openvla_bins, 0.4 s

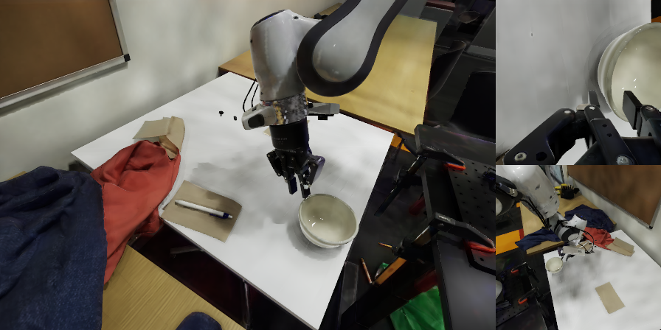R 115 55 565, 23 88 42, 67 17 -72, 31. Camera 508, 9 -72 -69

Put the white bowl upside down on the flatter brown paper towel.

130 130 129 127 127 126 90
